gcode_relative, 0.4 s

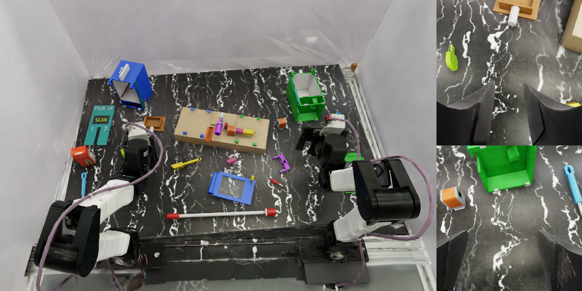R 372 -307 76, 95 -6 -31, -9 -99 -9, 89. L 325 278 79, 86 12 -50, 15 -99 1, 35. Camera -184 18 967, 51 1 -86, -2 -100 -3

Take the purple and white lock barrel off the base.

T2 G91 G1 X3.0 Y-53.4 Z21.7 A-0.1 B-2.1 C-5.2 S41.8
